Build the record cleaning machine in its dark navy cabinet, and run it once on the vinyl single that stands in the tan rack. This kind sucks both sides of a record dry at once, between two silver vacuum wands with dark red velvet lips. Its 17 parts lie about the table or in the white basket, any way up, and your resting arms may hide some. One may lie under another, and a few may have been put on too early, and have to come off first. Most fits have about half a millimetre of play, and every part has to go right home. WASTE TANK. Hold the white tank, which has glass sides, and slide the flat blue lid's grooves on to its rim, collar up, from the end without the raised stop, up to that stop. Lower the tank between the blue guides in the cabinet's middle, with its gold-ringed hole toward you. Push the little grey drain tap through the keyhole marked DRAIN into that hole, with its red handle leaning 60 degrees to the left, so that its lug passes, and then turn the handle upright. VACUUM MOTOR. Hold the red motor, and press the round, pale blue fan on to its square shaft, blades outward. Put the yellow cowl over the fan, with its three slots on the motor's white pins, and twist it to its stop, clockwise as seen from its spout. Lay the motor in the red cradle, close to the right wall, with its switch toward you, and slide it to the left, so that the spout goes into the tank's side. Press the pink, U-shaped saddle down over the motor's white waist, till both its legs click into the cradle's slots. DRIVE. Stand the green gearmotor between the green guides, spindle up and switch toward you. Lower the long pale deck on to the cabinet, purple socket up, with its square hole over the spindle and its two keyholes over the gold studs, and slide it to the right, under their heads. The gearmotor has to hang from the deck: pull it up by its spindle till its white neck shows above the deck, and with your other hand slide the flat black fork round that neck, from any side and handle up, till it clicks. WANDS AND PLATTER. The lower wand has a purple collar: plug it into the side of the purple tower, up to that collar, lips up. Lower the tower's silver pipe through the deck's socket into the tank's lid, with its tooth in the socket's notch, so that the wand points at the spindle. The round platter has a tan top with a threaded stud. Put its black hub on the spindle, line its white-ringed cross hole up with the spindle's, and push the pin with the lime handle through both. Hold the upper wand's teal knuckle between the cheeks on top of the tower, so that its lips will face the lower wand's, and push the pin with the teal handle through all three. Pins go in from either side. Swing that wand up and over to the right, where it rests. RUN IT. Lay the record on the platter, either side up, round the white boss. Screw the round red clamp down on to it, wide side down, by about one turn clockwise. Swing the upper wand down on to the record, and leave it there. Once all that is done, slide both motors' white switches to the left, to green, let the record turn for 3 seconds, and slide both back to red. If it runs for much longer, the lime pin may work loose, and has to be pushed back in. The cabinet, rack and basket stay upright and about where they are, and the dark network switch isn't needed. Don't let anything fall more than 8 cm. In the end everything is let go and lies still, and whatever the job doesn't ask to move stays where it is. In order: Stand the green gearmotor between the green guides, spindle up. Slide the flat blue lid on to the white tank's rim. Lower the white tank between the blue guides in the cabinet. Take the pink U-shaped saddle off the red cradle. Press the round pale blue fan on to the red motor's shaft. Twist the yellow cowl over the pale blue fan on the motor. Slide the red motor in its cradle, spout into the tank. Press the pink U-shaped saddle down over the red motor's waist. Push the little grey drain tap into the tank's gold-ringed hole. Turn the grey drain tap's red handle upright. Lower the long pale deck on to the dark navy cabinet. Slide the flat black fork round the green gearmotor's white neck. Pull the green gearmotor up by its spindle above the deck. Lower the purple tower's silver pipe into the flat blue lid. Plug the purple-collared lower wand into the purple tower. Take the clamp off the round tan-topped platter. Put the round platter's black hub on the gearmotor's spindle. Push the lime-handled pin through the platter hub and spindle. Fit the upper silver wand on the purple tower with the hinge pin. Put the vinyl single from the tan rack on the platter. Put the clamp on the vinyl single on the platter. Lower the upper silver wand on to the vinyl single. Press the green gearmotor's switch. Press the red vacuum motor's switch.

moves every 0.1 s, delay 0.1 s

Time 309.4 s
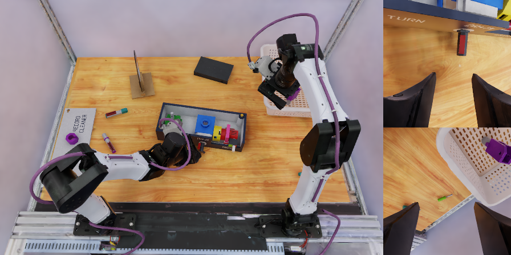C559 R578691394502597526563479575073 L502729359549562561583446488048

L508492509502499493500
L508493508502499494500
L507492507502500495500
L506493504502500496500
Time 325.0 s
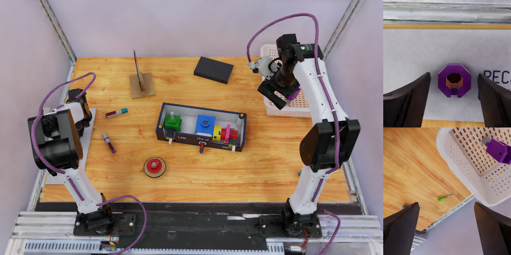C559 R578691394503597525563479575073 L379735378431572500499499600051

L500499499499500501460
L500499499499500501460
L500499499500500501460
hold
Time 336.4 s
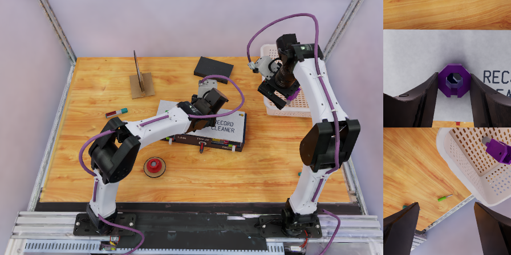C559 R579691394503597525563479575073 L511715391512571570599500483040

L500506498497500499490
L500505498
L499505499
L499505499
L499506499
L499506499
L499506498
L499506498
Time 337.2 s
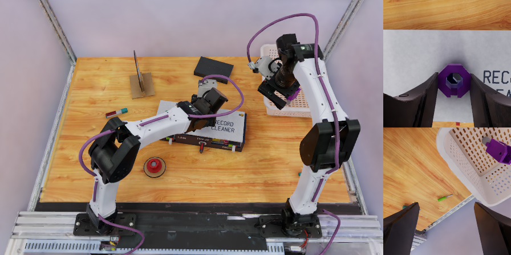C559 R579691394503597525563479575073 L511715391512571569599499483040

L499510498
L499511498
L499511498
L500508498500502500490
L500508499501503500490
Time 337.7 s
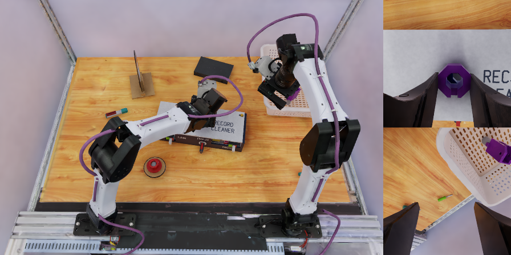C559 R579691394503597525563479575073 L511716391513571569598499483040

L499508498502504500490
L498507496500504501490
L498507495499504502490
L498507495498503502490
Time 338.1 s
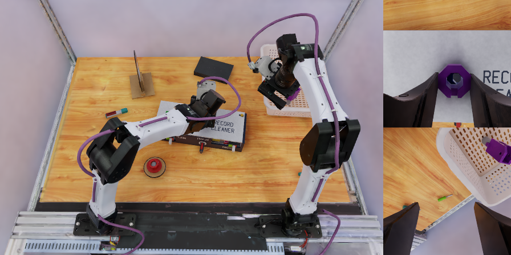C559 R579691394503597525563479575073 L511716391515569571598497482040

L498507494498503503490
L497507493498503503490
L497508492498503503490
L500500500500500500490
hold
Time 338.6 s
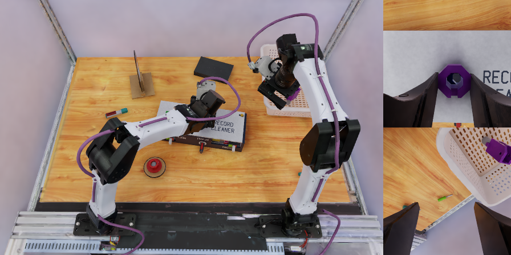C559 R579691394503597525563479575073 L511716391515569571598497482040

L500499499
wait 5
L500499499500500500514
L500499499500500500507
L500499499500500500507
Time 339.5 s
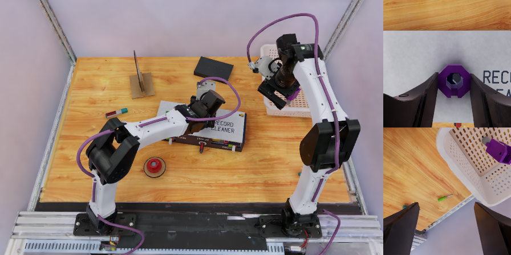C559 R579691394503597525563479575073 L511716391516569571598497482040

L500498499
L501496498
L501496498
L500496499
L500496500
L499496500
L499496500
L500496500
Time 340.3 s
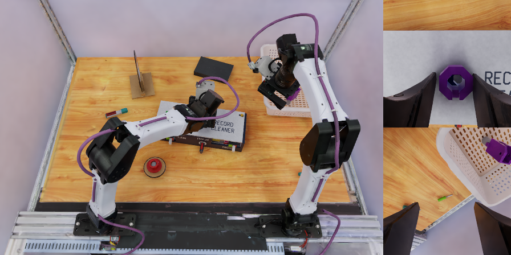C559 R579691394503597525563479575073 L510717392516569570598496481047

L500496499
L500496499
L500497500
L499497500
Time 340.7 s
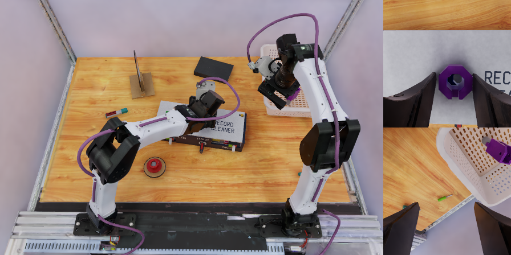C559 R579691394503597525563479575073 L510717392516569571598497482047

L500497500
L500497500
L500497501
L500497501
L501496501
L501496501
L501497501
L501496501
L501496501
L501496501
L501497501
L501497501
L501497501
L501497501
L501498501
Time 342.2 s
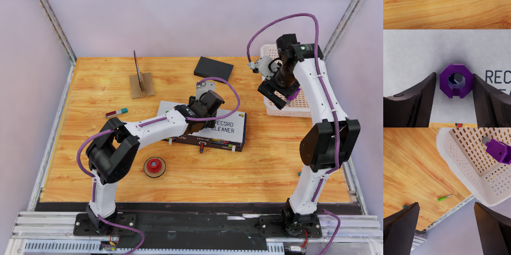C559 R579691394503597525563479575073 L510717391515569571598497482047

hold
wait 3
L502501499
L505501498
L508501498499499501500
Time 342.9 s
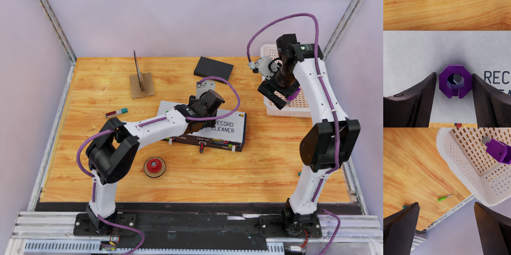C559 R579691394503597525563479575073 L510716392516569571598496482047

L510502497
L510505496
L510513495498500502500
L510516495
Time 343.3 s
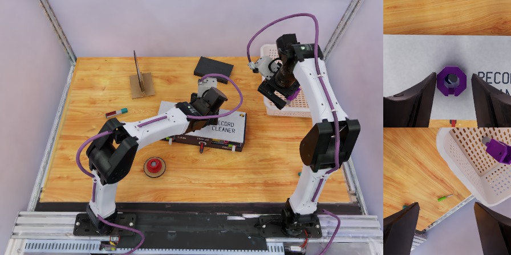C559 R579691394503597525563479575073 L512712392515568572598496483047

L509517496
L508518497
L506518497498501502500
L506518498498501502500
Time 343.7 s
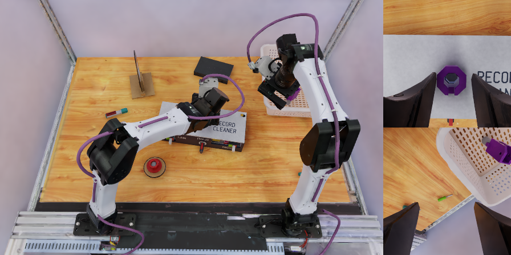C559 R579691394503597525563479575073 L513712391515567572598495483047

L505517497498501502500
L504513498
L504505499
L503500499
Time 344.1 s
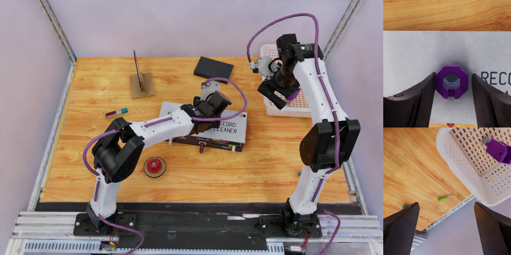C559 R579691394503597525563479575073 L514716391513569571599498484047

L503499499
L503499500
L503499500
L503499500
L503499500
L502499500
L502499500
L502499500
L502499500
L502499500
L502499500
L502499500
L502499500
L502499500
L502499500
R504500508502504501500 L502499500500501499506
R508499516504507503500 L501499500500501499506
R518498536510515505500 L498499499500501499509
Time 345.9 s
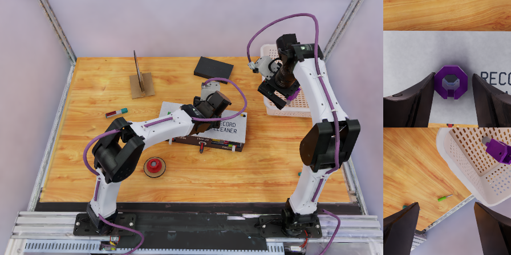C559 R579691394503597525564479574073 L514716391514569571599498483051

R527496554515521507500 L494499499500500501505
R535495570522526509500 L491494493
R537494578526527511500 L486489488
R537495577528527511500 L485482481499499503500
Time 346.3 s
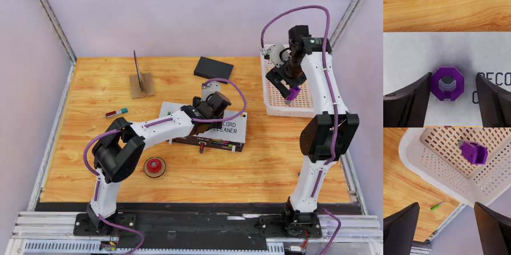C559 R588691407505593535577474558073 L515717391516568571598496482058

R535495577529526511500 L484476475499499504500
R529507568524522509474 L485476477499499504500
R525518560519518508474 L486479479499499504500
R518532547512514507467 L487485485499498504500
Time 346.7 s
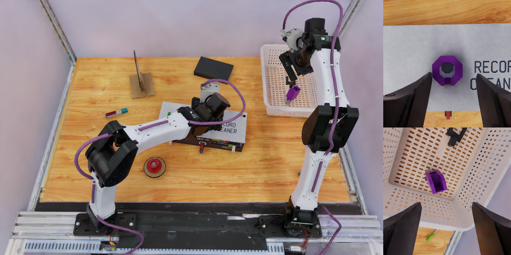C559 R599694425509585551590471532058 L515712387518568571598494480059

R514540538508511506484 L487491489499498504500
R511540531506508505489 L480497495499496506500
R509539527504507504500 L476500499499495507500
R508541523502506504500 L476500499499494508500
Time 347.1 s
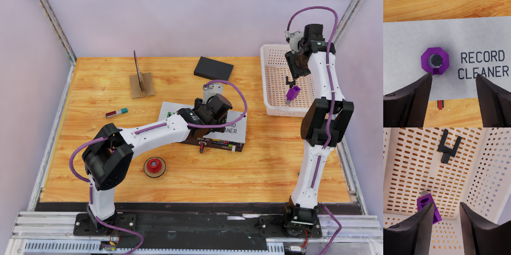C559 R604706434511584553594474521034 L518709383524567570597491476059

R508543521501506504500 L475500500499494508500
R508538519502506504500 L476500499499494508500
R509529520503506503500 L478501499499495507500
R508516519505505502500 L483504499499496507500
